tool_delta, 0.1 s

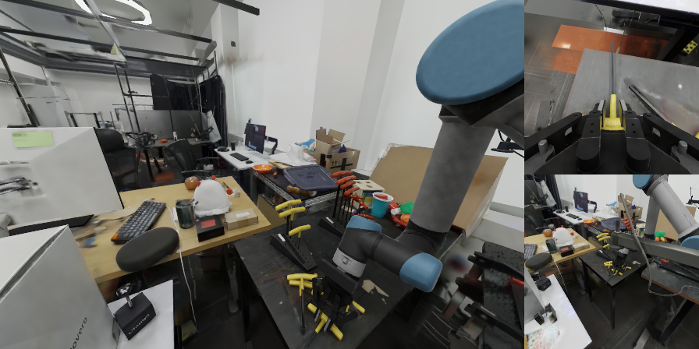R 174 539 284, -40 85 -34, -65 0 76, 20. Camera 568, 0 36 93, 100 -1 0

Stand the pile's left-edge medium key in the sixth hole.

R500501507500500500499
